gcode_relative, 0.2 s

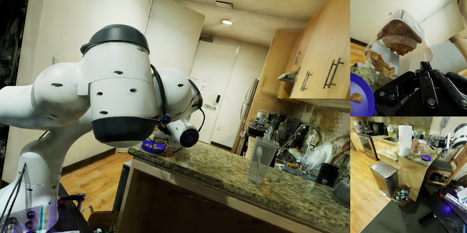R 528 112 165, 47 88 -2, 52 -26 81, 3. Camera -205 -668 351, 70 69 -16, 71 -66 26

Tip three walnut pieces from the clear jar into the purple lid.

G91 G1 X-3.2 Y6.0 Z17.6 A-7.6 B1.9 C0.0 S0.0
